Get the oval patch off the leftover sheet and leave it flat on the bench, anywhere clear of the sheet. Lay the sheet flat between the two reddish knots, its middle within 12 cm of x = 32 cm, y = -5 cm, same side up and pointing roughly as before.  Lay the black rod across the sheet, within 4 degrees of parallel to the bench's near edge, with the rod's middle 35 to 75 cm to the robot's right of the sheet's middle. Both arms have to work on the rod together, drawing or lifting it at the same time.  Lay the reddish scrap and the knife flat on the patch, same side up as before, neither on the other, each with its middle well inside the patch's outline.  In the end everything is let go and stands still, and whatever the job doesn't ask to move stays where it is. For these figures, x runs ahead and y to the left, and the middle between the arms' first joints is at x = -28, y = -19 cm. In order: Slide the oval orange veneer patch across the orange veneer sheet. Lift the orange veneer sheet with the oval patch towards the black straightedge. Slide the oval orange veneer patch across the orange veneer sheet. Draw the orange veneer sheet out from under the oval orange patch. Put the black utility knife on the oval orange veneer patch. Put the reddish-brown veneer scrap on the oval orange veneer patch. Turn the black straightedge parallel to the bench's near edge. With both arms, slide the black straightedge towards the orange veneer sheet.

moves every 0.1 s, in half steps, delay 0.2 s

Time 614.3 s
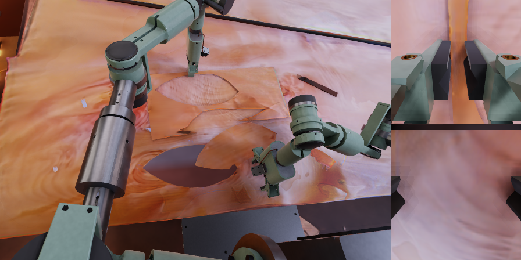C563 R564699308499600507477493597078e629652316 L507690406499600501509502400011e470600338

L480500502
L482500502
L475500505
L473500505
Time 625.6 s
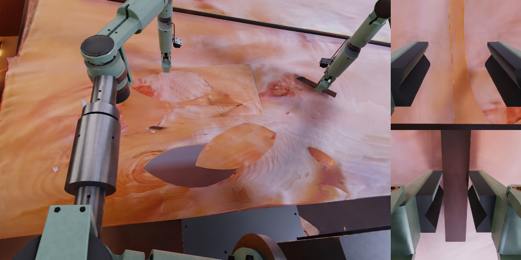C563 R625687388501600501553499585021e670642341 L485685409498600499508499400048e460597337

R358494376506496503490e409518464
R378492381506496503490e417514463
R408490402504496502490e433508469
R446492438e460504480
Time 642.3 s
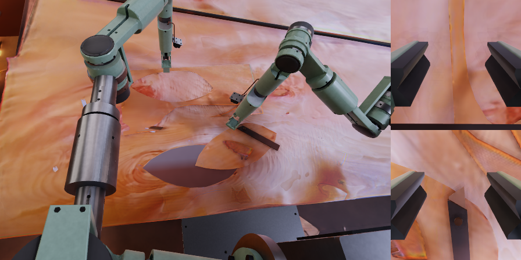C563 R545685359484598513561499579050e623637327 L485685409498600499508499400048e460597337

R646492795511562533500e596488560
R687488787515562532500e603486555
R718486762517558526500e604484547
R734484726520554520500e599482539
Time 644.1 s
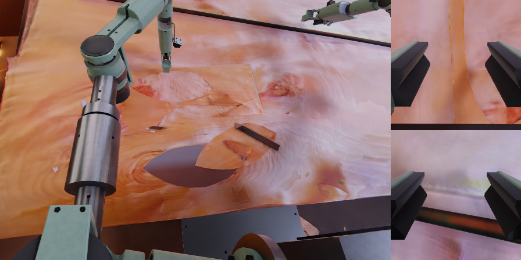C563 R635686476476576561596528503050e669630349 L485685409498600499508499400048e460597337

hold
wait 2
R499500488496500500500
R497502476494500499500
R495502473492500501500
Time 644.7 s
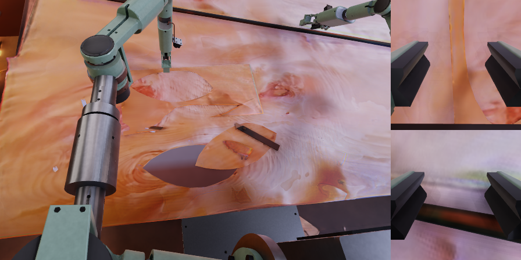C563 R635689475476576560596528503050e669631348 L485685409498600499508499400048e460597337

R495504471492500501500
R498502484
R498504482494500501500
R495504471490500503500
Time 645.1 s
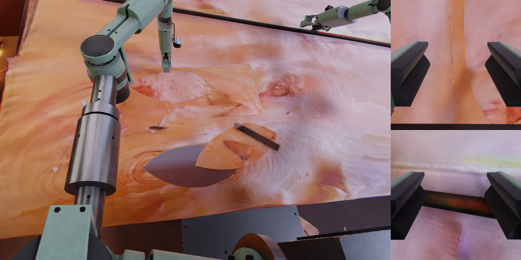C563 R634687471475578558596528503050e669633347 L485685409498600499508499400048e460597337

R495504469488500503500
R495506467488502503500
R495506469488502503500
R495506471488500501500
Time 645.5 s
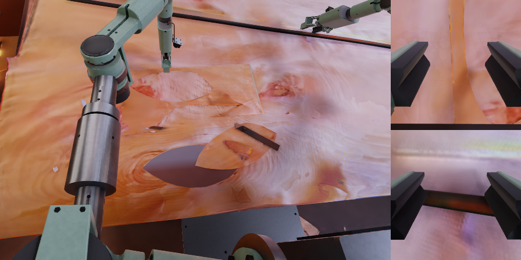C563 R633686467474581553596530501050e669633347 L485685409498600499508499400048e460597337

R495504469488502503500
R495504467488502503500
R496506465488500503500
R495506469488500503500
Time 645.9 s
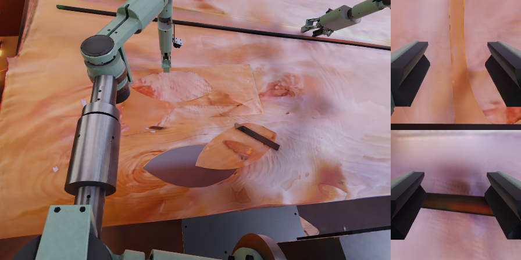C563 R632686461473584547595531499050e668633347 L485685409498600499508499400048e460597337

R493506469488502503500
R495504469490502501500
R495506467490502501500
R493506467490502503500
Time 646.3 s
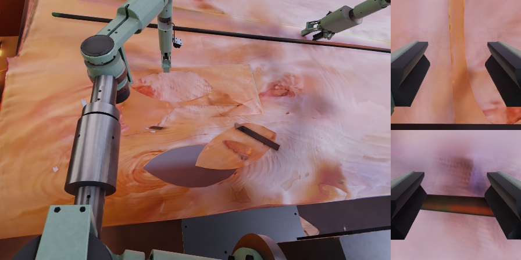C563 R631687455472587541595532497050e668632347 L485685409498600499508499400048e460597337

R493506469490500503500
R495504469490500501500
R495506469492502501500
R495506473494502501500
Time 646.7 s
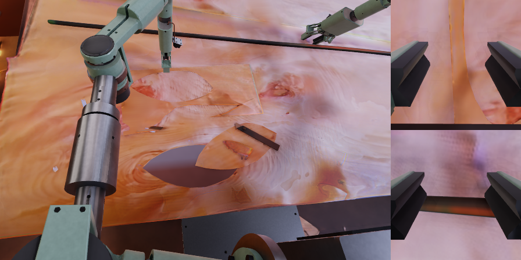C563 R630687450471589536594532495050e668633347 L485685409498600499508499400048e460597337

R497506476494502501500
R497504476494500501500
R496504479
R498506482494502501500e488506495
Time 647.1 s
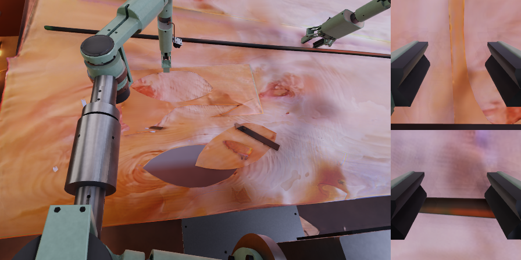C563 R629687445471590533594533494050e668635346 L485685409498600499508499400048e460597337

R498506484494502501500e488502497
R496504483
R498504484
R498506484
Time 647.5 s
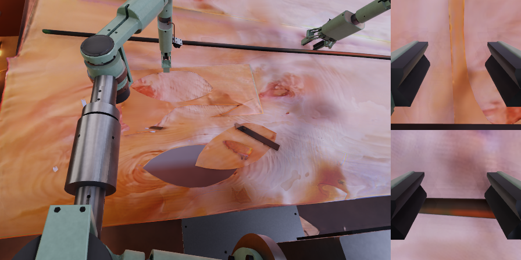C563 R629687443470590531594533493050e666636345 L485685409498600499508499400048e460597337

R497506486496502502500
R497504488
R497504486496502500500
R497504486
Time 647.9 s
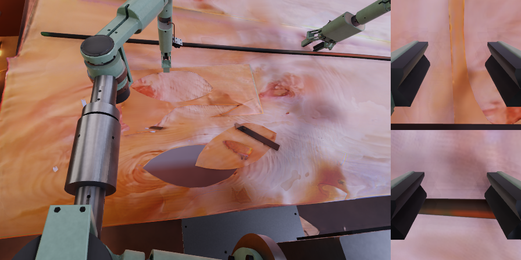C563 R629687441470590531594533493050e666637344 L485685409498600499508499400048e460597337

R499504490496500502500
R499504490
R499504490
R499504490
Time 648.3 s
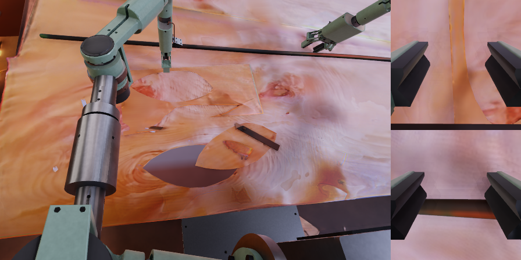C563 R628687439470591530594533493050e666638344 L485685409498600499508499400048e460597337

R499504488
R497506488496502500500
R497506490
R499504490
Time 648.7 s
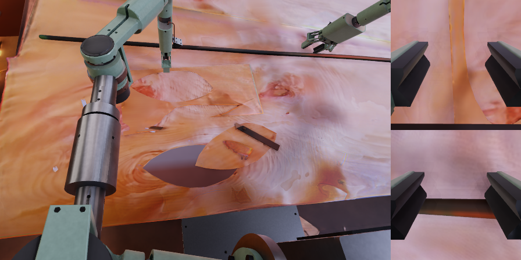C563 R628687438470591530594534493050e666639343 L485685409498600499508499400048e460597337

R499504488
R497504488494500501500
R497506488
R499504490
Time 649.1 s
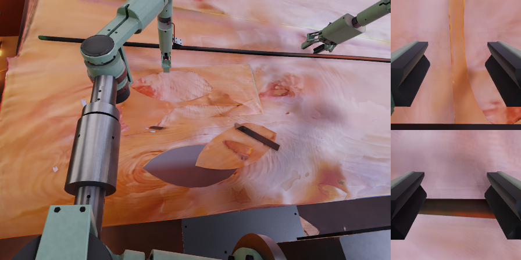C563 R628687438470591529594533493050e666639343 L485685409498600499508499400048e460597337

R501504492
R499504494
R499504494
R501504494
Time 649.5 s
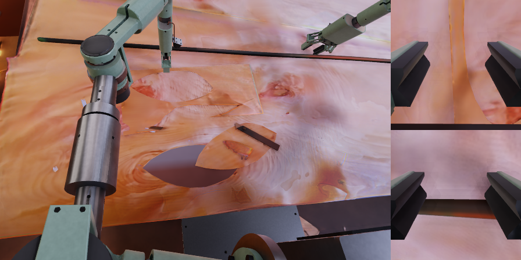C563 R628687437470591528594534493050e666638343 L485685409498600499508499400048e460597337

R501504494
R499504494
R499504494
R501504494
R500504496
R499504494
R499504494
R501504494
R501504494
R500492498
R500482500
R500476502
R499476506
R500486504
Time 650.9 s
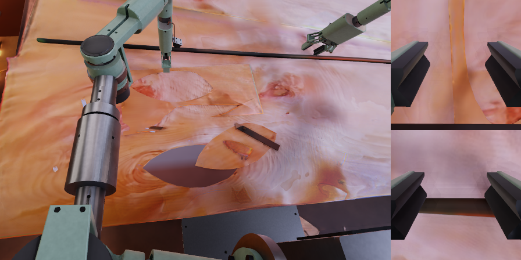C563 R627686436470592526594534492050e666637344 L485685409498600499508499400048e460597337

hold
hold
hold
R502500500500504500500e498500500
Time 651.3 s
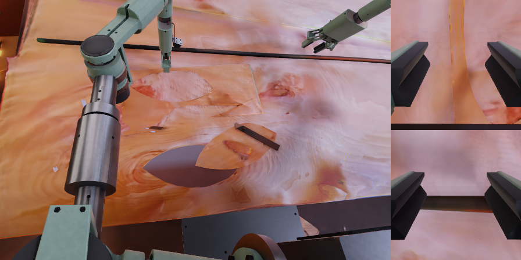C563 R626684436469592525594534492050e665636345 L485685409498600499508499400048e460597337

R508500501496510500500e498498500
R516500502492518499500e496494504
R524496503492530499500e494494503
R530496501490536501500e492494501
R536494502488542501500e489490505
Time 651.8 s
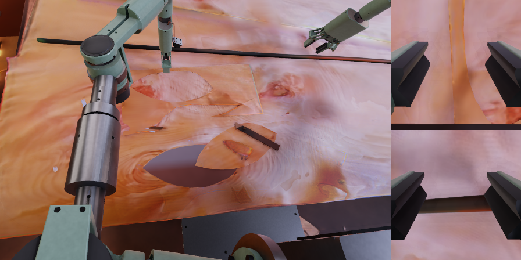C563 R630684436473593525592533479050e665635346 L485685409498600499508499400048e460597337

R538494498486548499500e487486507
R541494496484552498500e487486507
R543494494486556501500e487484507
R543492492486556501500e487486505
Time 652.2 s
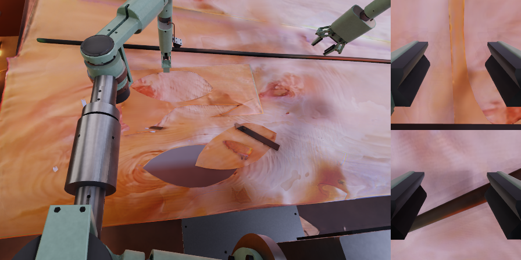C563 R638683436481595523579529446050e663633346 L485685409498600499508499400048e460597337

R543494488486556499500e487484507
R543492488488556499500e487486505
R540492486488556499500e487486505
R536492486488552497500e489486505
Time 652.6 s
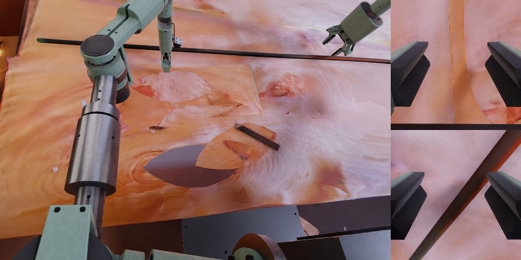C563 R647682433490598518547521414050e660629348 L485685409498600499508499400048e460597337

R532492485490546497500e489488505
R528494485494540497500e492492501
R521496488496532498500e494496501
R515496490496524500500e496494502
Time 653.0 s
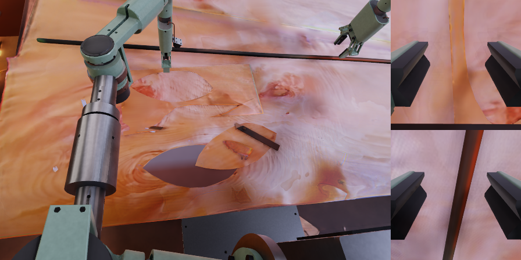C563 R655680430498599513511513402050e658626349 L485685409498600499508499400048e460597337

R509496495498514500500e496494502
R504500498e498496502
hold
hold
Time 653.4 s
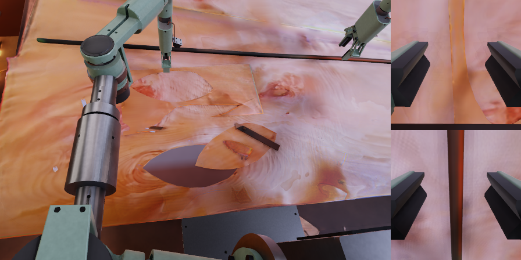C563 R658680428501599511497511401050e657626349 L485685409498600499508499400048e460597337

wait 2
Le500500500
L500500500500496500500e500498500
L502500500500490500500e502496500
L502500502500486500500e502494500
L504502502500480500500e502494500
